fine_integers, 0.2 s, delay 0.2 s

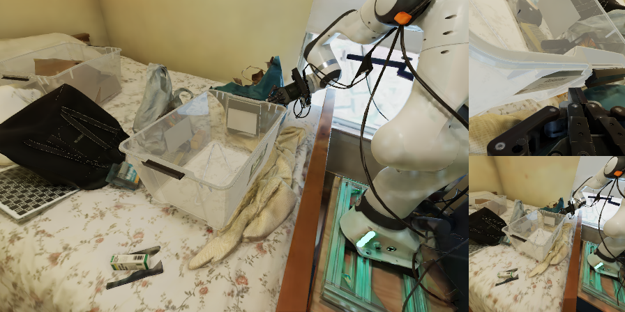R 496 -342 234, 71 56 -42, 68 -41 61, 1. Camera 225 560 679, 31 -72 -62, -89 -45 7
49641,-34197,23412,19991,16895,16751,147

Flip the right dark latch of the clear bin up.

52028,-33566,22442,20160,16809,16533,195
